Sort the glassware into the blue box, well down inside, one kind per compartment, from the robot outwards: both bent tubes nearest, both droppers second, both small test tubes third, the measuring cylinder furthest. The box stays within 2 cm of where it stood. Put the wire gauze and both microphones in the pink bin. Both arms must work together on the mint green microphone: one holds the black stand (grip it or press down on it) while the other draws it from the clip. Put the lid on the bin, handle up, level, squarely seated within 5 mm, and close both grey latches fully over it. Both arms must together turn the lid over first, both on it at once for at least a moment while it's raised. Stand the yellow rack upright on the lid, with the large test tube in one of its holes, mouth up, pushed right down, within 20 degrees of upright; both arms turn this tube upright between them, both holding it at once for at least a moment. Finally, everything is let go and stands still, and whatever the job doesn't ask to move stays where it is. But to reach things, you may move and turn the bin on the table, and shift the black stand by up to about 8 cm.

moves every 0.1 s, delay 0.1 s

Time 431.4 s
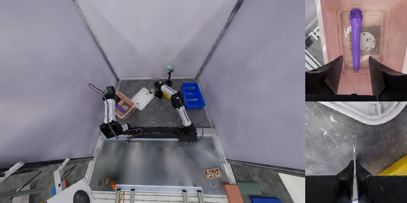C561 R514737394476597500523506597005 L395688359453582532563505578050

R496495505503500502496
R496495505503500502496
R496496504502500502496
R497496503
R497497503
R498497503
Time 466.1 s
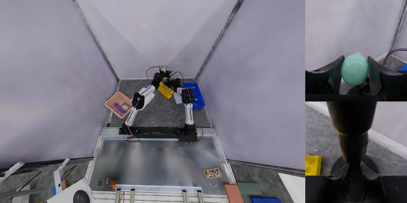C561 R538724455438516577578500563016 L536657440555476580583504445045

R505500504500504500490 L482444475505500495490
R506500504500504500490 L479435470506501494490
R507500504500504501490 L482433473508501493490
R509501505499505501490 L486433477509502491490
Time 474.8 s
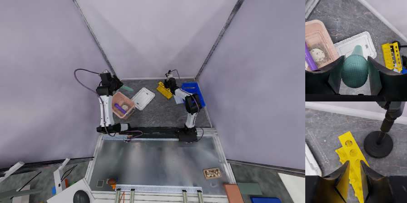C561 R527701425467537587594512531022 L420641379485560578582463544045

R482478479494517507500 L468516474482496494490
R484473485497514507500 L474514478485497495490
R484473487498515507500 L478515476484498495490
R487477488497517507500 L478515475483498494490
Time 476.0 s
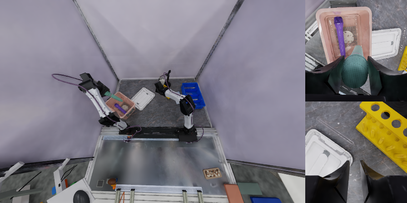C561 R505705407491557582597523495022 L389651365479586547565476572045

R481514477491521506500 L514553503478502489490
R482516475491521506500 L513555503477500490490
R483518473491522505500 L512556503476499490490
R491512480494518503500 L510542499481498492490
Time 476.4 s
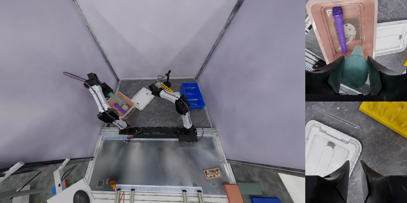C561 R495711399499565576594527479022 L392664369487593533567483573045

R491512480494517503500 L509542498482498492490
R491512479493517503500 L510544496481498492490
R485512477492519503500 L513551498478498491490
R480515473491518503500 L513558500477498491490
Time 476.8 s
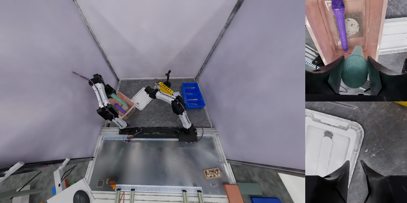C561 R489717393505572569590527465022 L394675371491598520566490575045

R481517470490518502500 L513559500478498491490
R489514473491516501500 L511550496482498493490
R493513479492515502500 L508544495486498495490
R494513482492514502500 L507543494488498496490
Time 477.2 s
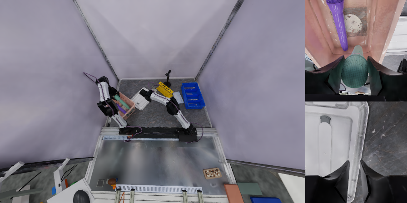C561 R480723385511578562584525452022 L396691374498600504565499576045

R498513488494511502500 L503539495494498502490
R500513491496508501500 L498535498500499507490
R504509493498506500500 L492528502506499513490
R505504495499504500500 L487518506512499518490
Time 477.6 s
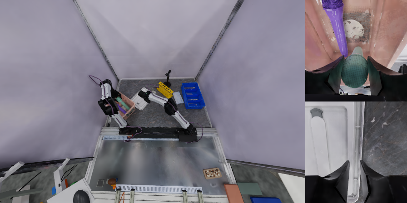C561 R477727383514581557579525444022 L396702374496600500565503576045

R505503495499503499500 L483513509516498523490
R505504495499503498500 L482515511517498524490
R506503495499503498500 L480519512517498525490
R505502496 L480522512516497524490
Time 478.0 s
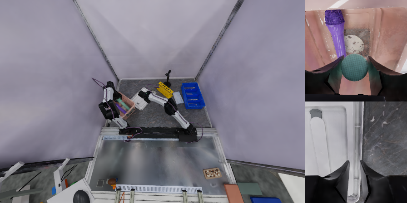C561 R477727383514581557578526443022 L393706377477596516565503576045

R505502497 L480525511515497522490
R504502497 L481524511514497520490
R503502499 L484516508510498514490
R503501500 L487513507507498511490
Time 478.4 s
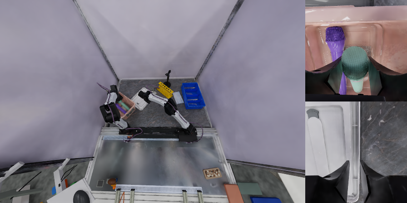C561 R478727382516582556577525441022 L390713379460587528563504577045

R502501501 L490511506505499508490
R502501501 L491514503504499507490
L494516499502499506490
L494516498501499505490
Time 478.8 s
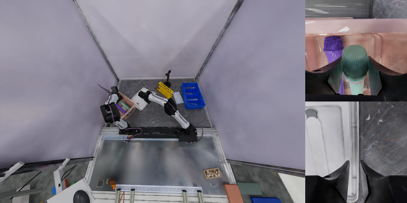C561 R478727381516582555577524441022 L387716382454582533562503578045

L496513497500500504490
L496514497499500504490
R500499502 L496516496499500503490
R500499502 L496519495498499503490
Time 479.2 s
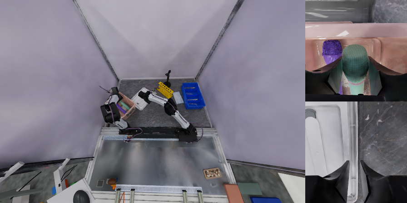C561 R479728381517582555577524441022 L386716383452580536562502578045

R499499502 L497520493497499503490
R499499502 L498518493496499502490
L499516491496499502490
L500514491496500501490
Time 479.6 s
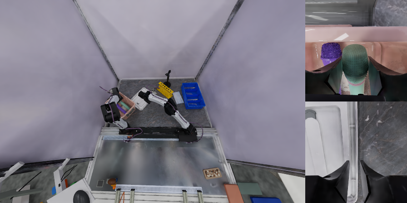C561 R479728381517581555577524441022 L385718384451579537562502578045

R499498501 L500514491496500501490
R499498501 L501514490496500501490
R499498501 L501514490495500501490
R499498501 L501513490495500500490
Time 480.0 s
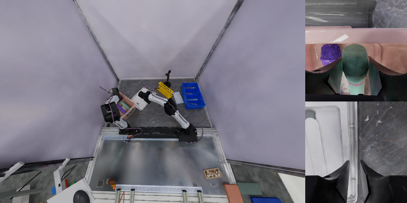C561 R479728381518581555577523441022 L385718384450578538562502579045

R499498501 L501509492496500500490
R499498500 L501506494497500500490
R499498500 L501503496
R499498501
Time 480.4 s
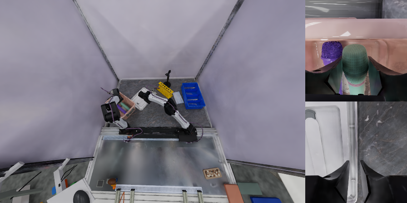C561 R479728381518581555577523441022 L385721382450579535562504579045

R499498501
R499498501
R499498501
R499504501
R499511501
R499517500
R501522499
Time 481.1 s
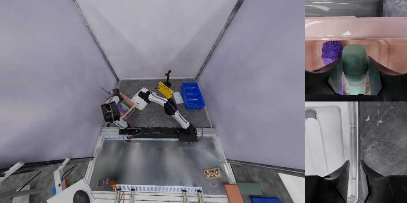C561 R478728382517581556577524441022 L385721382449579535562505579045

R503521498
R502518498
R502516499
R503516498
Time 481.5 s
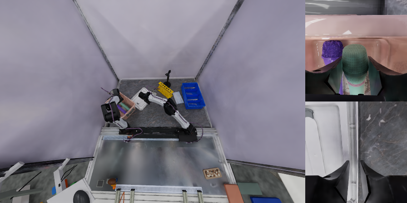C561 R478731382516581556577525441022 L386722381450579534562506579045

R504518497 L499499501
R505517496498499498478 L500499501
R505518495497499498478 L500499501
R505517495497499498486
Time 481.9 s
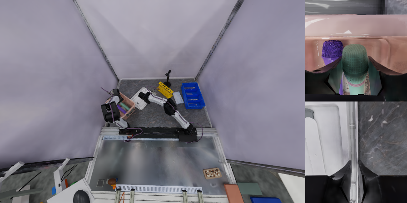C561 R478732383516580558577526442007 L386722381450579534562506579045

R504516494497499499500 L500498501
R504516494496499498500 L500499501
R505516494496499498500
R505512493496499498500
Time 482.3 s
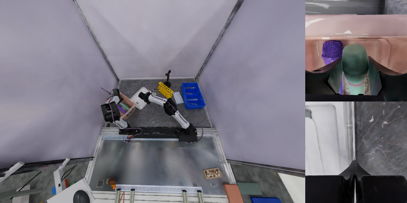C561 R478732383516580558577527442000 L386722381450579534562506579045

R505509493496499498500
R505506493496499498500
R505503493495499498500
R505504493495499498500
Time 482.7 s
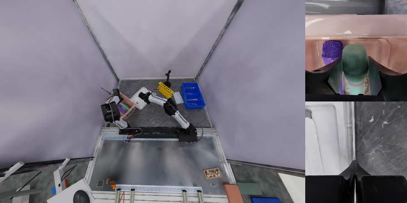C561 R478732383516579559577528442000 L386722381450579534562506579045

R504503494496499498500
R504503494496499498500
R504503494496499498500
R504503494496499498500
R504503494496499498500
R504503494496499498500
R503503494496499498500
R503503495496499499500
R501502498
hold
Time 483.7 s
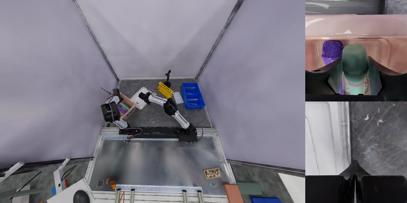C561 R479733381517582555578523442000 L386722381450579534562506579045

R496495505503500502500
R495492506504501503500
R495491507504501503500
R496491507504501503500
R496492506504501502500
R496492505504501502500
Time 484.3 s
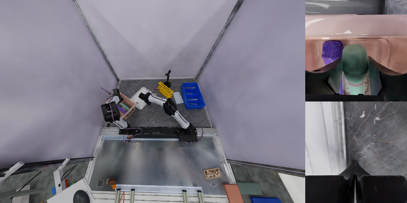C561 R479735379518583553579521442000 L386722381450579534562506579045

R498492504503501502500
R499493505503501501500
R500493504
R500494502
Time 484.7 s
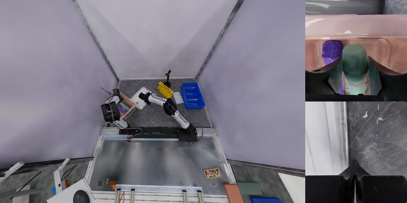C561 R479735380517582554578522442000 L386722381450579534562506579045

R500494502
R500494502
R499495501
R499495500
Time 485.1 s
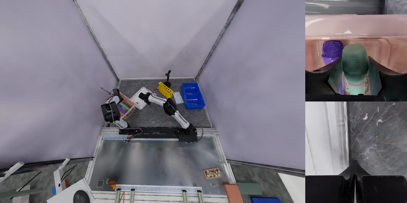C561 R479734381518582555578522442000 L386722381450579534562506579045

R499496500
R500497500
R500497500
R500498500
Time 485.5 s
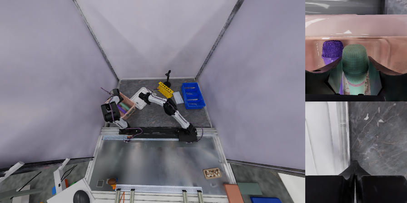C561 R479734381517581555578523442000 L386722381450579534562506579045

hold
hold
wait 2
R500493499
R500486499
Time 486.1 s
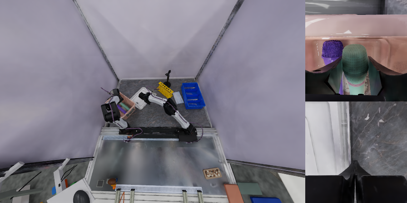C561 R479733381517581556578524442000 L386722381450579534562506579045

R499485502500500500522
R499489503499500499522
R500498504498500498519
R501509503497499497500
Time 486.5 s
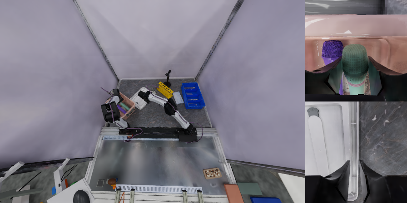C561 R476725383513580558577529443021 L386722381450579534562506579045

R504527499496499494500
R507540496494499492500
R508542495494499492500
R507542495494499492500
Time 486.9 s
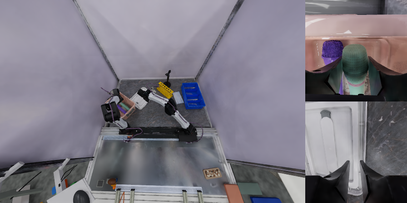C561 R474722385511579560576532443021 L386722381450579534562506579045

R508542495494499493500
R508544495494499493500
R508547495494499493500
R507546495495499493500
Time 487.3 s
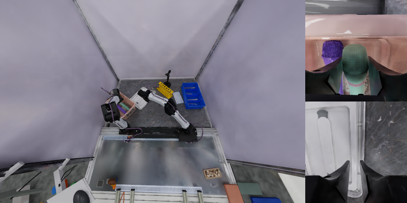C561 R475724385512580559576531443021 L386722381450579534562506579045

R506544495495499494500
R506541495495499494500
R506538495495499494500
R506536495495499494500
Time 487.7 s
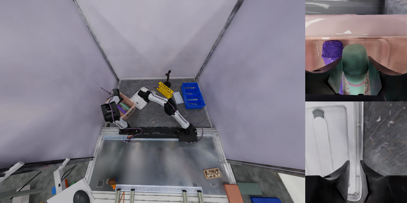C561 R475726385512580559576530443021 L386722381450579534562506578045

R506536495495499493500
R507536494495499493500
R507534494495499494500
R505523495496499495500
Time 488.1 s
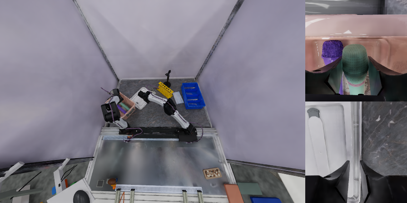C561 R476731384515581557577527442021 L386722381450580534562506578045

R501508498
hold
hold
hold
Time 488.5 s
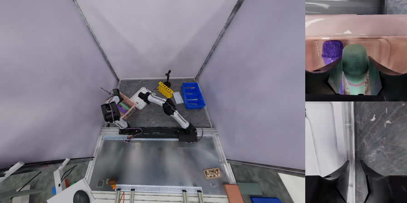C561 R477735383517581556578524442021 L386722381450580534562505578045

hold
hold
hold
hold
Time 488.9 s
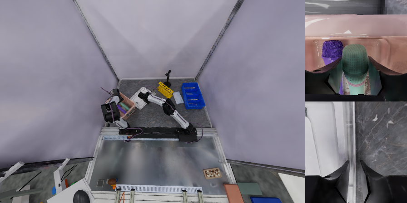C561 R476735384516581556578524442021 L386722381450580534562505578045

R500502499500500500492
R500504500500500501492
R500504499499500500488
R502505498499500499492
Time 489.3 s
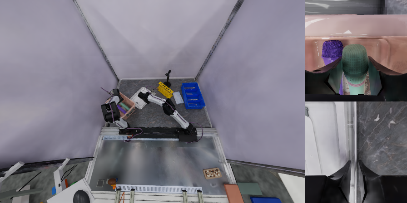C561 R476734384516581557578525442015 L386722381450579534562505578045

R503505498499500499493
R502505498
R502505497
R503505497
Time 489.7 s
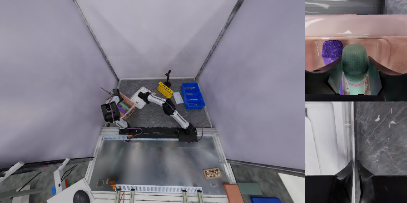C561 R476734384516581557578526443008 L386722381450579534562505578045

R503505497
R503505497498500499492
R503505497498500499492
R503505497498500499494
R502505497
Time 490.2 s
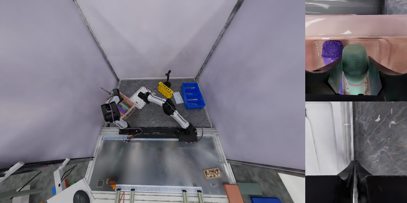C561 R476734384515581557578526443004 L386722381450579534562505578045

R502506497
R502505497
R503502497
R503500497
R503497497
R503494497
R503494497
R503494497
R503494497
R503494497
R503494497
R503494497
R503494497
R502494497
R500494499
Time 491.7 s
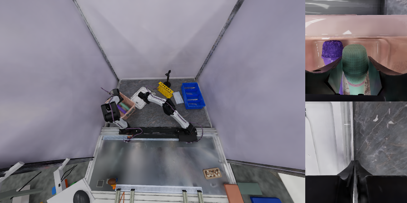C561 R476734384516581556578524442004 L386722381450579534562505578045

R498494501
R496494502
R495494504503501503497
R493494506503501503497
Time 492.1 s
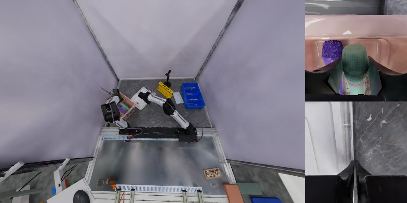C561 R478734382518583554579521442003 L386722381450579534562505578045

R493494506503501503497
R496486509503501503497 L500500500500500500514
R500479511503500503497 L499499500500500500513
R503471513503500505497 L501487499500500500513
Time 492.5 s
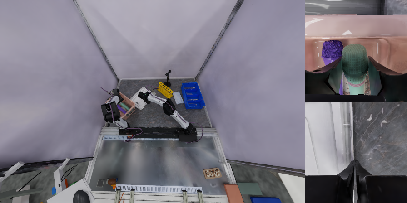C561 R478733382518583553579521442003 L386722381450579534562505578050

R505466514503499506497 L503475497
R505462513504497510497 L507463494
R502455511505496515497 L509456489
R498449510507494519497 L511457484496500499500
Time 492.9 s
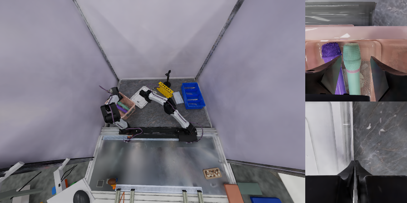C561 R481731385517584551578520441003 L385713383449577538562503578057

R491452511508495518497 L509475482494499498500
R488456512510494520497 L510479479493499498500
R489463510509493520497 L511478478492499497500
R494467507508492521497 L512469479493499497500
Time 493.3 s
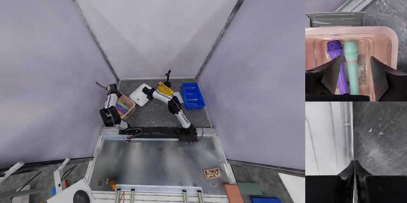C561 R483723386505584554576531444003 L387701383449577539563502578057

R490465509508493519497 L510472483495499498500
R489457513511493523497 L517474483500500493477
R489453512512491527497 L524479482504502489477
R491459507511491524497 L524485484504502488483
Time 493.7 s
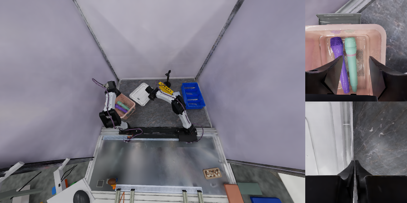C561 R485720386492584554575541447003 L390689381451577542563498577043

R491454507512489526497 L528483489508504485500
R489450510514487530497 L530485493511505483500
R492451506514484532497 L534487496513506480500
R493448504515483534497 L536487496515506479500
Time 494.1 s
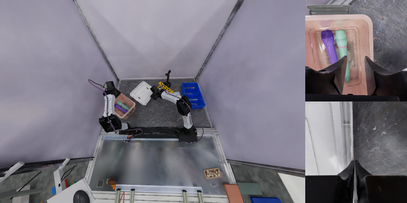C561 R488716386474580555569555453003 L397681380462576553566482573034

R492444505516482535497 L536490496516506478500
R490442503517481536497 L536495497515506478500
R489441501518480535497 L536495500516507477500
R490440499518479535497 L536492503516508477500
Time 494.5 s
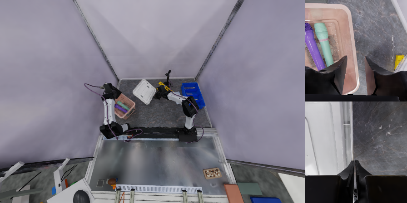C561 R491710386451569554558572461003 L407673378478569569564457564034

R492439497519479535497 L536490504516509477500
R494438494519479536497 L536487504516510477500
R496437492519479536497 L537487504515511476500
R497436490519479536497 L537486503514512476500
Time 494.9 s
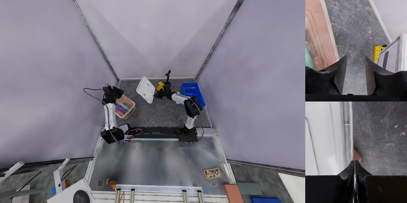C561 R493704387430551550541586471003 L416666378496558581559435549034

R498435489519479536497 L537485503513514476500
R500437487519479535497 L537485503512516476500
R502445485517480532497 L538484503511518476500
R503455484515481529497 L538484502510519477500
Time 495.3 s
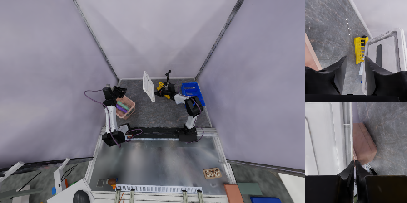C561 R495691388413523544518597484003 L426659378516544588548418532034

R504465482513483525497 L538483501509520477500
R505469482511484522497 L540482500509522478500
R505472482511487517497 L541482499507523479500
R505475483510489514497 L542483499506525480500
